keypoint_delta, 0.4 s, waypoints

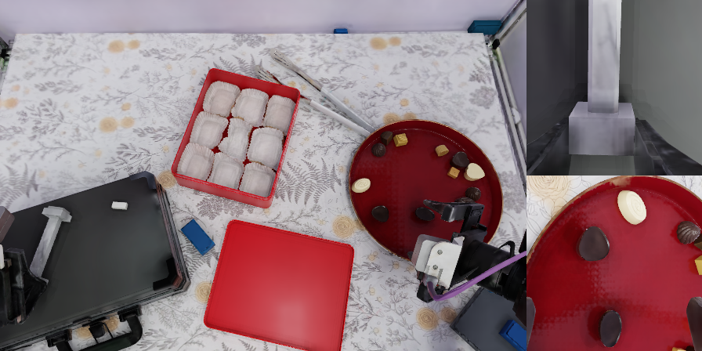R 259 621 133, -64 57 52, 20 -53 83, 88. L -347 606 51, 10 82 56, 99 -4 -11, 31. Camera 755, 1 94 34, 100 -1 0

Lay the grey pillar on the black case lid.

R501501500498498501498497500 L498510494492496505514495505
